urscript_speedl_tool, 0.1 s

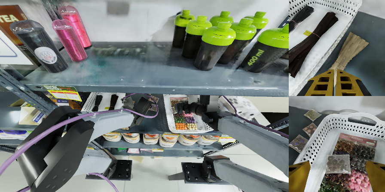R 232 483 362, -26 60 76, 95 2 30, 85. L -112 522 338, -43 61 66, 86 5 51, 0. Camera 603, -1 75 66, 100 1 0

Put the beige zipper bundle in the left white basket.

speedl(in_tool([0.000, 0.000, 0.000, 0.00, 0.00, 0.00]), a=5) # right
rq_move(23) # right
speedl(in_tool([-0.041, -0.010, 0.067, -0.11, -0.11, -0.07]), a=5) # left
rq_move(255) # left
